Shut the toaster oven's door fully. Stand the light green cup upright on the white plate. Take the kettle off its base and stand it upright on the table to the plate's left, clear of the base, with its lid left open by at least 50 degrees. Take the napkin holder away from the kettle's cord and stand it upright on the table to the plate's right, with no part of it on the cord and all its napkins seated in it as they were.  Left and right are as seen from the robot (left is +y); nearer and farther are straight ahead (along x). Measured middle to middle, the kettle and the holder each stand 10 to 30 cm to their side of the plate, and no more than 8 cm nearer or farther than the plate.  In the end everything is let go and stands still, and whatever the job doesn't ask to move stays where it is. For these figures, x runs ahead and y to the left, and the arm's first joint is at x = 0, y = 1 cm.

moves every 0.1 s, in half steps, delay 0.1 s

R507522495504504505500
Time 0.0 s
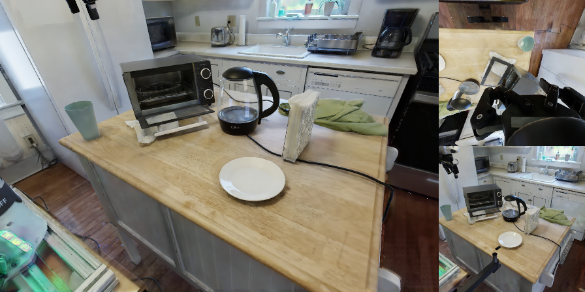C534 R406501425495596526419481556088e363442297

R516544490506508510500
R526568484512514515500
R531584480514516521500
R531590476517516523500
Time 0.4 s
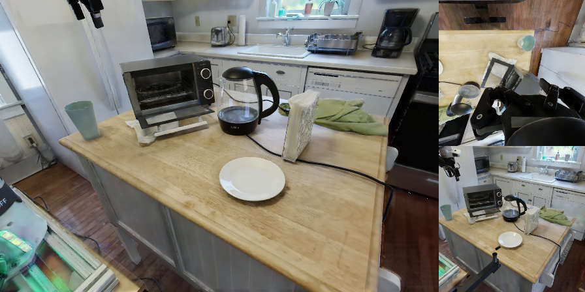C534 R409507424492596528423477559088e363442297

R520564479514512516500
R520562479515512515500
R520562479517514516500
R526572477520516517500
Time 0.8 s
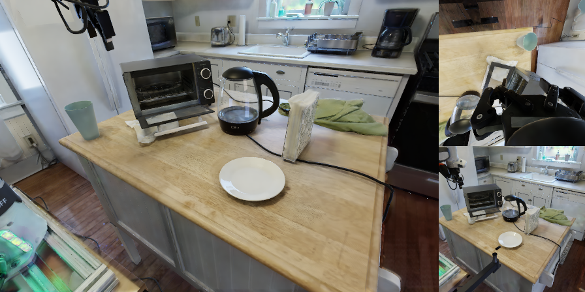C534 R413518422486594532429468563088e365442296

R521558477518512514500
R524562476517512516500
R523564478517512516500
R527574478518514518500
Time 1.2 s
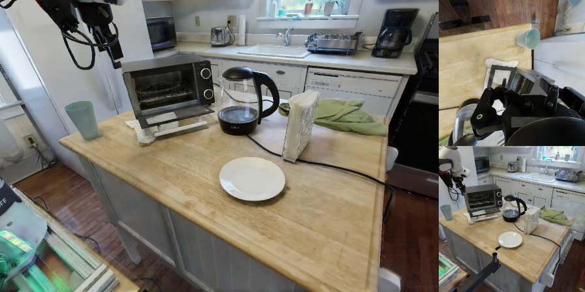C534 R417529419481590540438457566088e366442295

R522560484515512515500
R523566487515512515500
R523570490515514515500
R526580489516514517500
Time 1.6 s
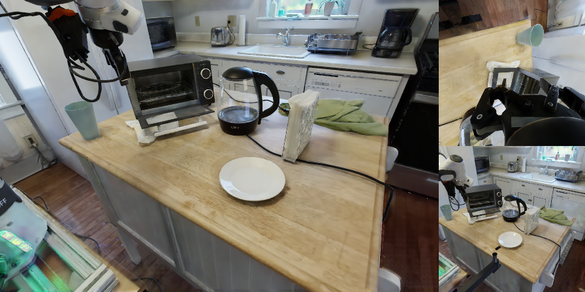C534 R421539416477585547447448567088e370441296

R522564489513510514500
R524568488513512514500
R528570490515514515500
R531580489516516517500
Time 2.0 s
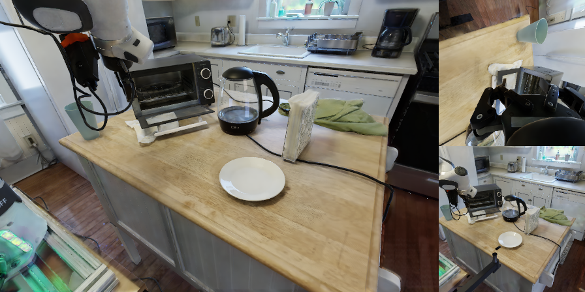C534 R424549413473580553455441567088e375440299

R527566492511512513500
R523570499507510508500
R518566509506508505500
R515562515506508505500
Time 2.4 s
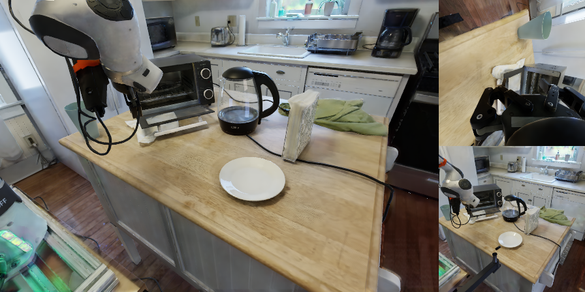C534 R426560411470574561466432565088e383438306

R517558516504506505500
R522550514504506502500
R520534513
R514524516
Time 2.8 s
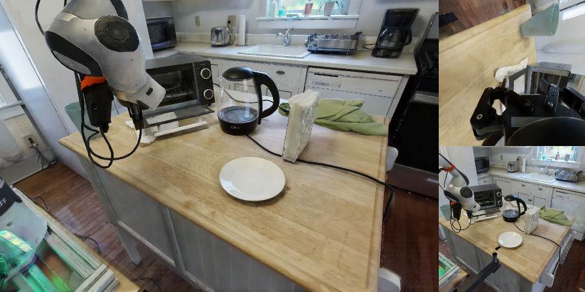C534 R427569412470572563471430565088e387438315

R509516518
R505512521
R503512520
R504512518
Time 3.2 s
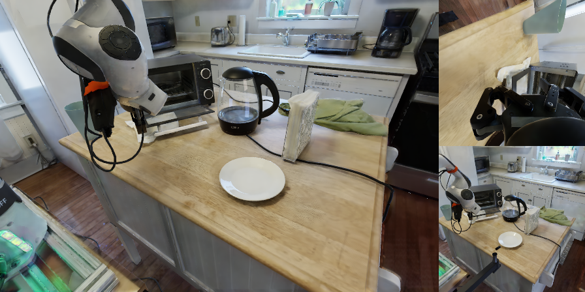C534 R427572413471572563471431566088e389438321

R504514518
R505512516
R506506514
R507500513
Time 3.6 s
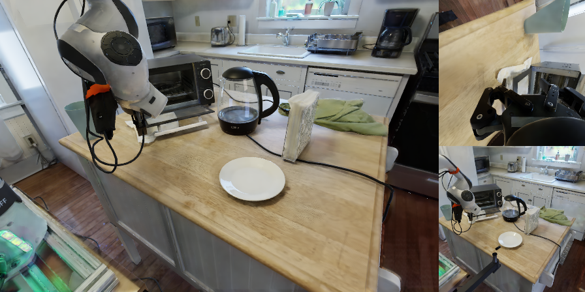C534 R427575414471572563471431566088e389438325

R508496511
R508494511
R506494510
R505496507
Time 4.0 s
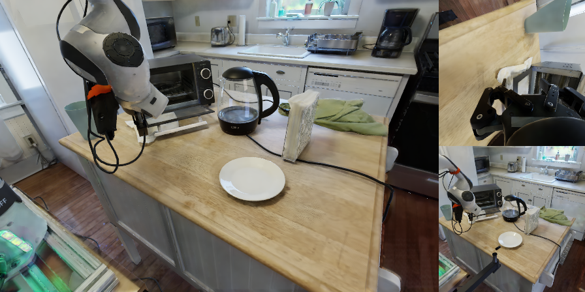C534 R427575415471572563471430565088e390438327

R504498505
hold
hold
hold
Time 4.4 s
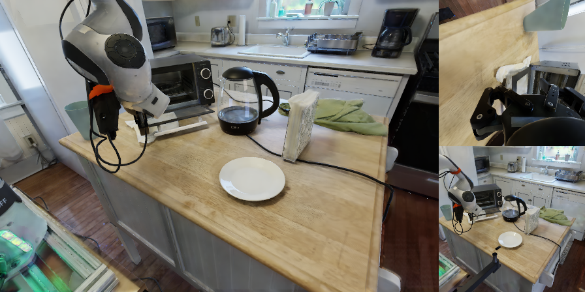C534 R428575416471571564471429564088e390438327

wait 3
R493514512
R488530523
R481540535
R478546542
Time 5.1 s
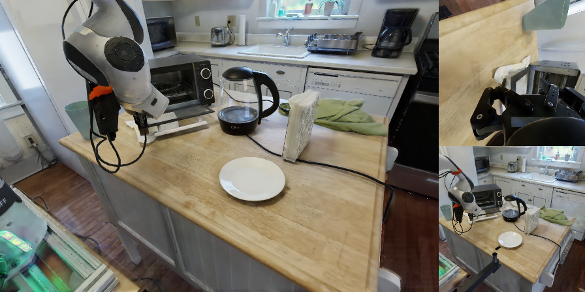C534 R427576418471569566472428563088e390438330

R480532542494496499500
R484514539492496498500
R490484531492498498500
R494460524494502499500
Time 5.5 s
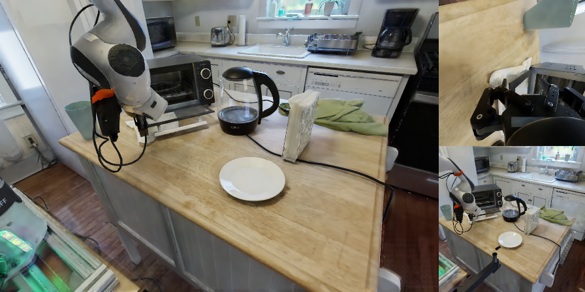C534 R424579424470570564470429564088e390439338

R493428526490504497500
R488390536491502495500
R478362559494502495500
R470344579497504494500
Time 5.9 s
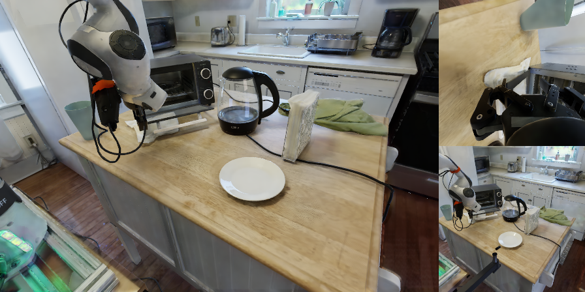C534 R423575426470575558469434569088e388439335

R473370569503504495500
R465382579500504496500
R462398582497504494500
R462418586494504495500
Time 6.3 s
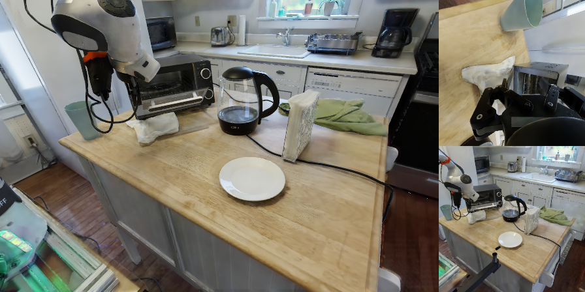C534 R420560435471576558468435569088e386437324

R459430591492504494500
R463444584494504495500
R465460583492504494500
R471474582492504494500
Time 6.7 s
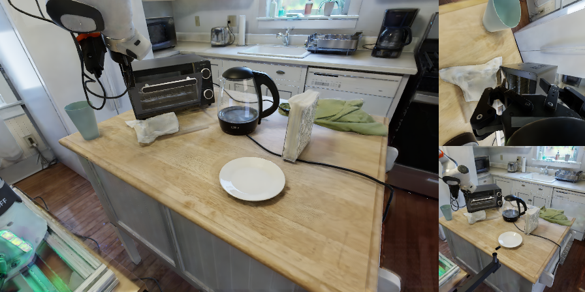C534 R413550447472578556467437570088e384437325

R481484567492504494500
R484492561492504494500
R487498554494504495500
R489500551495504493500
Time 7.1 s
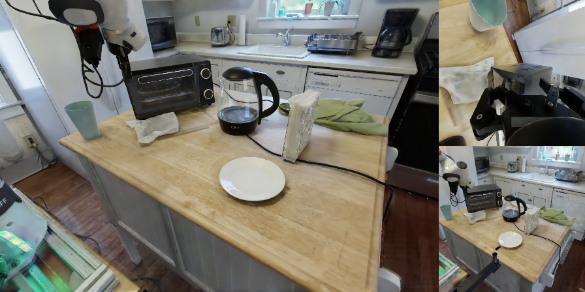C534 R408546458472579554467439572088e383437331

R492502545495504493500
R495502540495504493500
R496502534495504493500
R499502529497504494500
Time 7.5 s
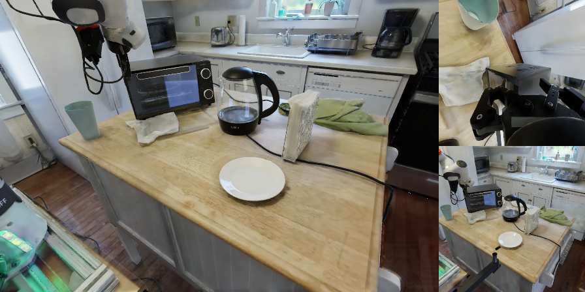C534 R406546463473580553466440573088e383438336

R499502527497504494500
R498502526497504494500
R498502526497506494500
R500500522497506494500
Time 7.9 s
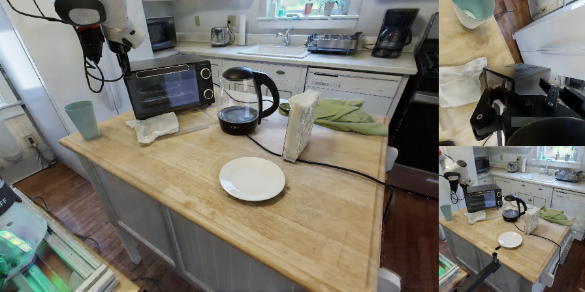C534 R405547466473581553466441573088e382438338

R501500516497504494500
R503500511498504495500
R503498511498504495500
R503498511498504495500
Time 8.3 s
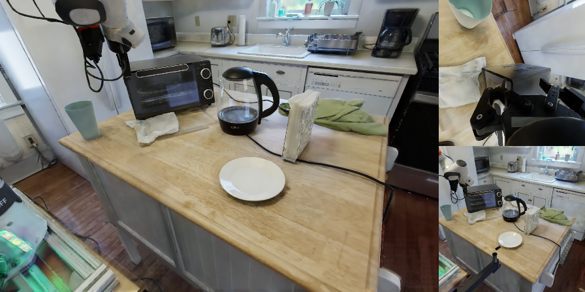C534 R404547467473581552466441574088e382439339

R503498511498504495500
R503498511
R504498509
R503498508
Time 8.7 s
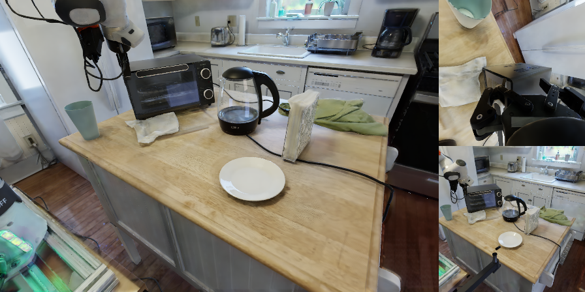C534 R404547467475582552466443574088e382439339

R503498508
R503498508
R503498508
R503498508
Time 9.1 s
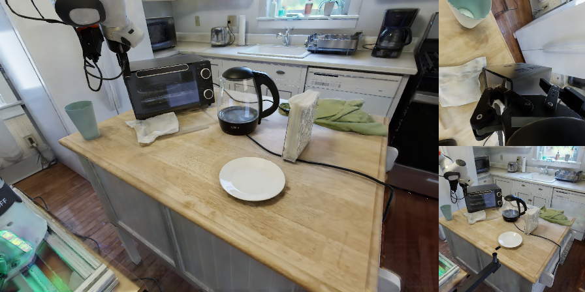C534 R404547467475582551466443575088e382439339

R503498508
R502492483
R502484458
R494484429499500497460
R485484400495498497460
R477482377495496497460
R475482392496498498469
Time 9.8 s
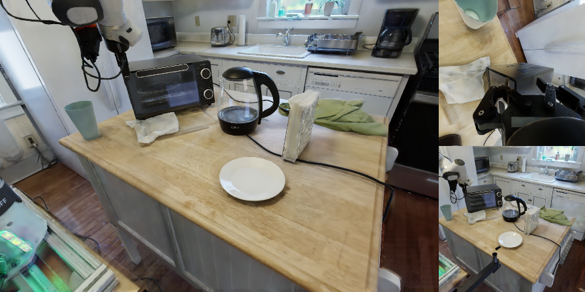C534 R405547464477583550465445575076e382438337

R461494394491494495478
R451508395484492492488
R441522392477490488500
R449520408480492492500
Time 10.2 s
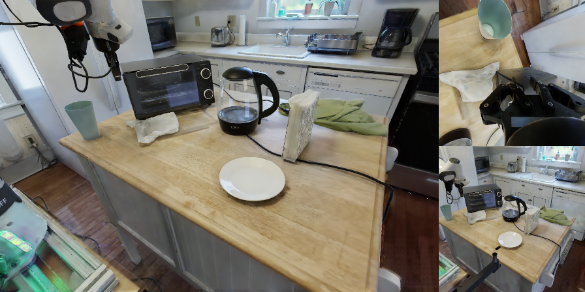C534 R400547452479587545460451577044e381437325

R448522405480490492500
R448524401477490492500
R446528392473488491500
R455522404478492491500
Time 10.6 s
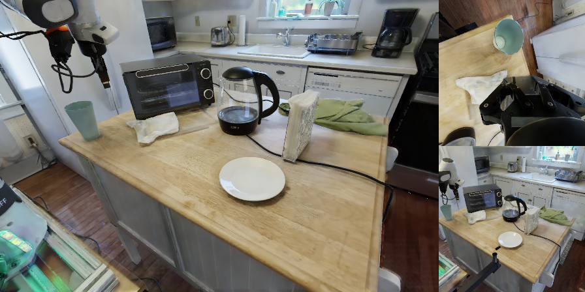C534 R393551443483592534453462579045e378437321

R457520405478492491500
R461520407478492491500
R462520408478492491500
R469518413480492492500
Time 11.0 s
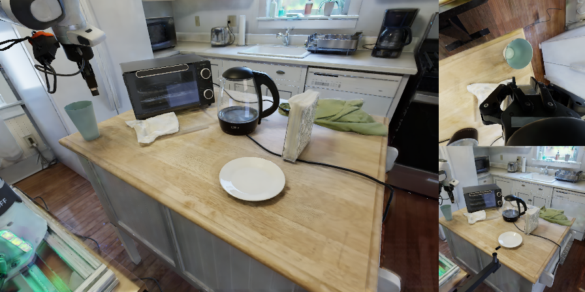C534 R385555435486596524447473580045e376437317

R476514422482494491500
R489508435488498493500
R493504440489498494500
R496504444488498496500
